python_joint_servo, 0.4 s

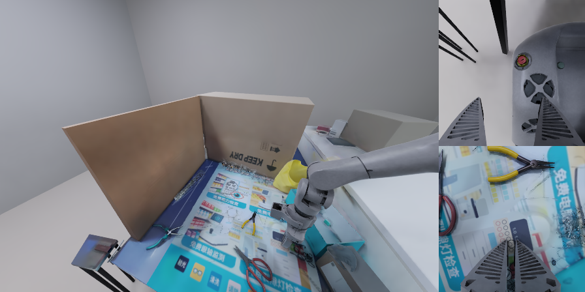R joints 63 -62 -149 -128 88 -52 -12, 318 -277 14, 0 0 -100, 84 -55 0, 13. L joints 106 3 -5 -97 -2 26 -5, 31 278 -290, 26 0 -97, 1 -100 1, 119. Base. Camera 46 23 667, 87 0 -49, 0 -100 1
right.servo_j([1.097, -1.083, -2.605, -2.229, 1.528, -0.912, -0.204])
right.gripper.move(0.013)
left.servo_j([1.850, 0.055, -0.088, -1.692, -0.039, 0.455, -0.088])
left.gripper.move(0.119)
base.move(0.000, 0.000, 0.000)

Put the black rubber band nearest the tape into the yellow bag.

right.servo_j([1.096, -1.082, -2.604, -2.228, 1.528, -0.912, -0.205])
right.gripper.move(0.004)
